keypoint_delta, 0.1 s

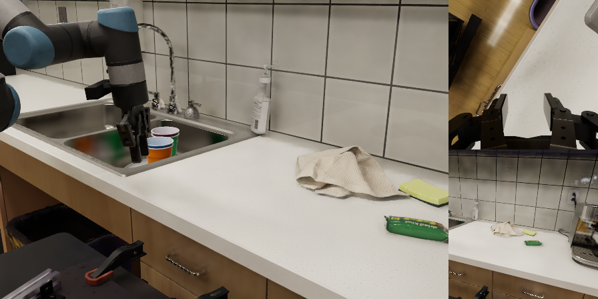R -186 327 985, 10 99 1, 19 -3 98, 38. Camera 429, 0 31 95, 100 0 0

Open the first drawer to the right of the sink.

R515505415476504515515496509
